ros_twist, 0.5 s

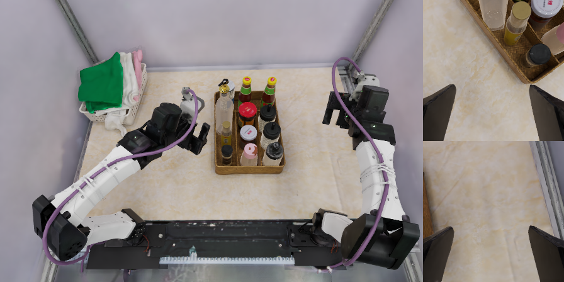R 328 -378 227, 79 -17 -59, -20 -98 0, 88. L 277 102 215, 65 -47 -59, -59 -81 -1, 88. Camera -175 13 952, 50 4 -87, 1 -100 -4

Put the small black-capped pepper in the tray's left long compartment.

right_twist: {linear: {x: 0.000, y: 0.000, z: 0.000}, angular: {x: 0.00, y: 0.00, z: 0.00}}
right_gripper: {position: 0.088}
left_twist: {linear: {x: 0.000, y: 0.000, z: 0.002}, angular: {x: 0.00, y: 0.00, z: 0.00}}
left_gripper: {position: 0.088}
